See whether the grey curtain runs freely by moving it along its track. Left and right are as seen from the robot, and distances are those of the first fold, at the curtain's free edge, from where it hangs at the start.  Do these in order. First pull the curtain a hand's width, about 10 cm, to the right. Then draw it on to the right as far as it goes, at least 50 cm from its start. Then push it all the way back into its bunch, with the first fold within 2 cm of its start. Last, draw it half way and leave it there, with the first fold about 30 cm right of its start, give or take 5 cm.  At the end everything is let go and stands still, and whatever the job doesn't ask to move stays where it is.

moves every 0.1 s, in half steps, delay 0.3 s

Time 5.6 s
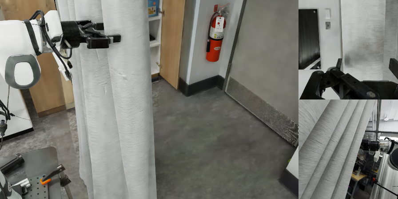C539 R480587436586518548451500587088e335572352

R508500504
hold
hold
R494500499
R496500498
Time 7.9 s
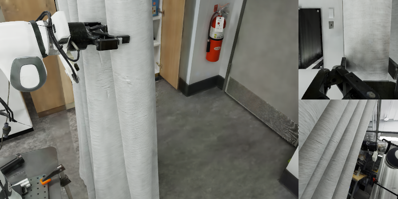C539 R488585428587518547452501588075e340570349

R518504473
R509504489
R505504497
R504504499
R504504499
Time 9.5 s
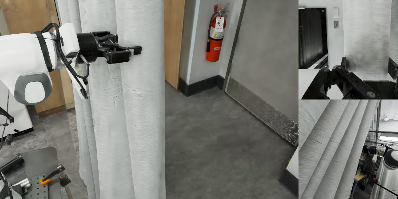C539 R496585415587517547452500588075e346572338

R533504449
R550504416
R567504385
R578504365
R583504355
R584504352
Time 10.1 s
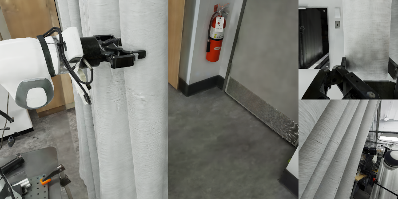C539 R499585409586517547452500588075e348574333

R584504352
R583504350
R584504349
R583504348
R585504347
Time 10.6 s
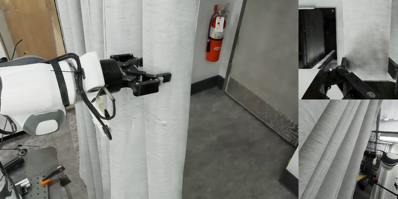C539 R515585381586517547452500588075e357585315

R584504345
R585504344
R584504342
R586504341
R587504338
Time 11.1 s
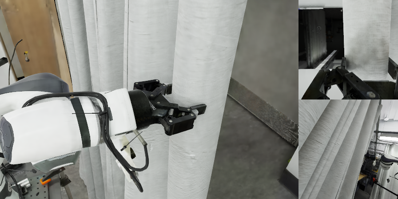C539 R528585356586517548452500588075e365595304

R582506346
R578506351
R567506371
R558506386
R545506412
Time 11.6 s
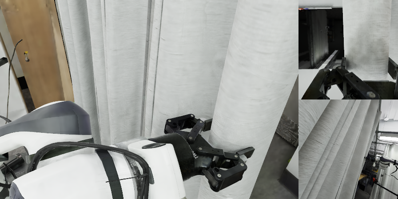C539 R545585327586517548451500587075e378606297

R534506432
R523506448
R518506459
R515506466
R514506467
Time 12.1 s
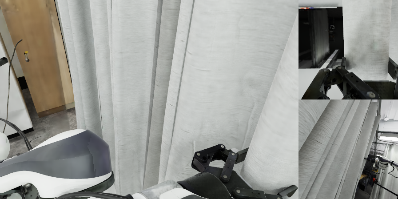C539 R553585311586516548451500587075e387611296

R512506468
R512506468
R509506474
R507506478
R505506482
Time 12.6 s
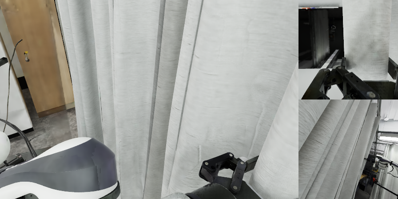C539 R556585307586516549451500587075e390612296

R505506482
R505506482
R505506482
R505506482
R505506482
R505506482
R505506482
R505506482
R505506482
R505506482
R497506495
R491506508
R470506544
R451506581
R427508624
R410508652498504504490
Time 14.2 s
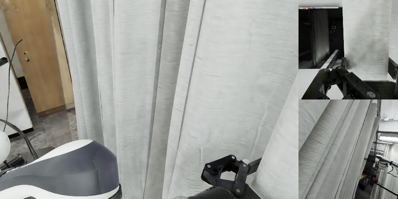C539 R556585306586517549451500587075e390612296

R402508670496504505490
R397508677496506505490
R397506677497506507490
R400506673496508505490
R403506671496508505490
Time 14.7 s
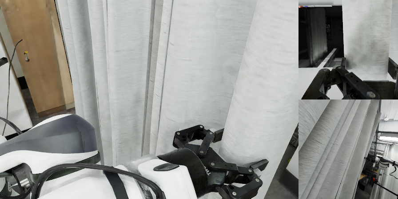C539 R545585326585515550450500586075e379609296

R407506666496508505490
R409504662498508504490
R411504658498510504490
R413504657499510503490
R413504655498510501490
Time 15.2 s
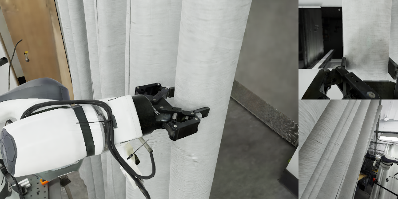C539 R528585357585516551448500586075e366599302

R417504652500510500490
R419502648500510500490
R421502647500510500490
R421502645502510499490
R425502642501510497490
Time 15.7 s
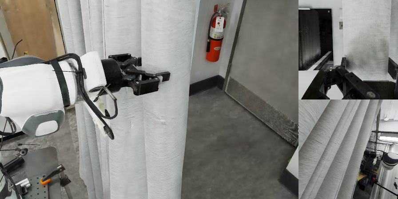C539 R512585385584518551448500585075e356586313

R425502639502512496490
R433502627502510496490
R440500615504510495490
R457500587504510495490
R469500564504510495490
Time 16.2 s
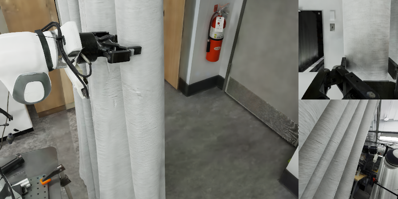C539 R495586415584520551448501585075e347574333

R484500537504510495490
R495500521506508494490
R501500509506508494490
R503500505506508494490
R505500504506506494490
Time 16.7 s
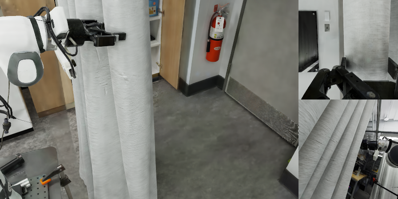C539 R483586436584521550449501586075e338571349

R505500504505506497490
R505502504505504497490
R507502503505504497490
R507502503505504497490
R507502503505504497490
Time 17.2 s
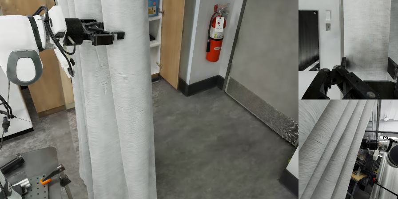C539 R483586437585520548450502587075e336571352

R507502503505504497490
R507502503505504497490
R507502503505504497490
R507502503505504497490
R507502503505504497490
R507502503505504497490
R507502503505504497490
R513502491505504497490
R520502477505504497490
R540502442505504497490
R559502405505504497490
R579502370505504497490
R589502349505504497490
R593502341505504497490
R594502338503504498490
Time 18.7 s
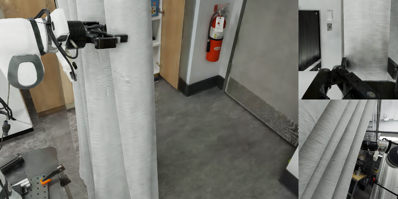C539 R487586430585520548450502587074e339572347

R592502339
R592502339
R588502344
R584502349
R573502372
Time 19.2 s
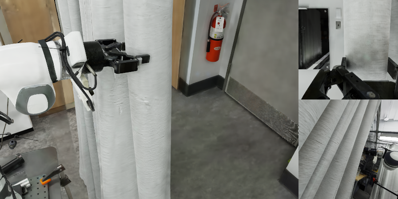C539 R502586401586518548451501587074e350577327

R562502391
R544502422
R531502443
R522502461
R518502469
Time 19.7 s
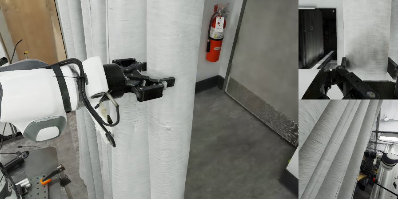C539 R516586378586518548451501587074e357587312

R514502474
R512502478
R511502481
R509502482
R509502484
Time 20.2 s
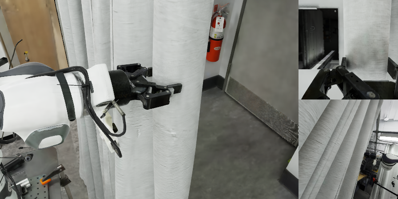C539 R518586373586518548451501587074e359589310

R509502484
R509502484
R509502484
R509502484
R509502484
R509502484
R509502484
R509502484
R503502491503504501515
R499502498503504501515
R494502494503504501515
R489496488503504501508
R472486468503508498500
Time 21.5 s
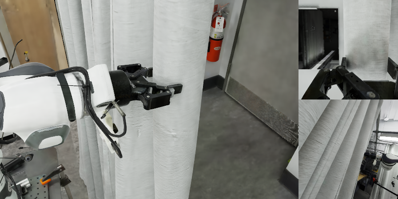C539 R518586373585518549450501587077e359589310

R454482456503508498500
R427478441502508496500
R405474431504508495500
R403472430504508495500
R404474437504506492500
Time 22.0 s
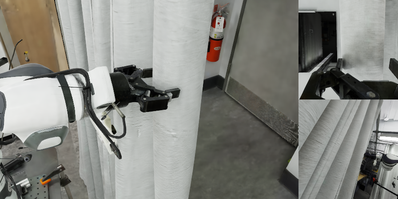C539 R516588374584521550449501586088e357591309

R423476450504506492500
R441478462503506493500
R461480474502506492500
R476480478500508493500
R484482480498508494500
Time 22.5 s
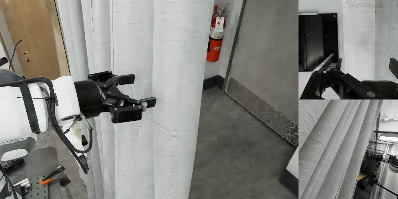C539 R503587365584521550449499586088e342599308

R487482477498508494500
R489482476498510494500
R490482475498510494500
R492484477499510496500
R493488483502508496500
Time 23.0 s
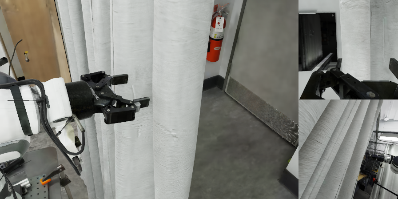C539 R500587365584520551448499586088e339602307

R496492493503504498500
R500496500
R502498503
R503498505
R504498502
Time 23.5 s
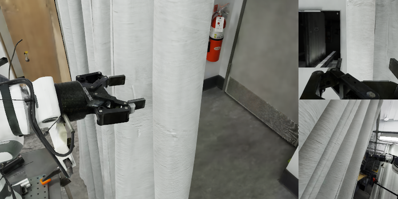C539 R499585362586519547452501588088e336603309

R504498502
R504498502
R504498502
R503500501
R504500499
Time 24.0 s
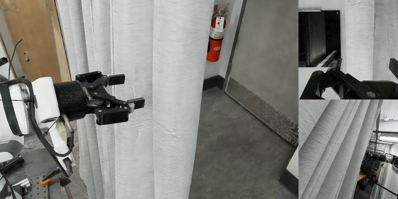C539 R499585362586518547452500588088e336603309

R503500498
R504500495
R504500495
R502498496
R503498498
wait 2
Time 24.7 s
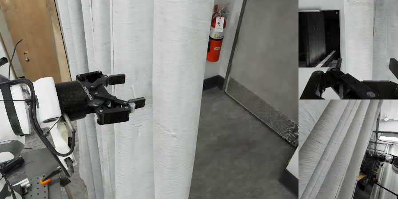C539 R499585362586518548452500588088e337603308

hold
hold
hold
hold
hold
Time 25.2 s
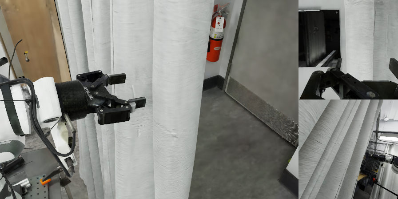C539 R499584362586517548452500588088e337603308

hold
hold
hold
hold
hold
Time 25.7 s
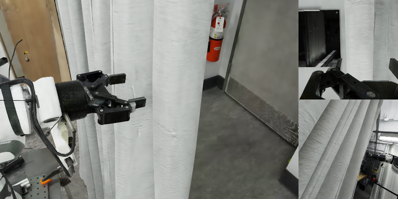C539 R499584362586517548452500588088e337603308

hold
hold
hold
hold
hold
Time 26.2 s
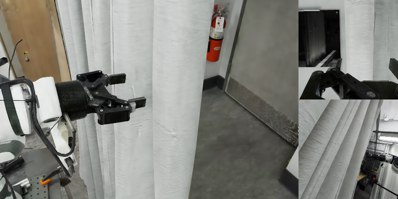C539 R499584362586517548452500588088e337603308

done
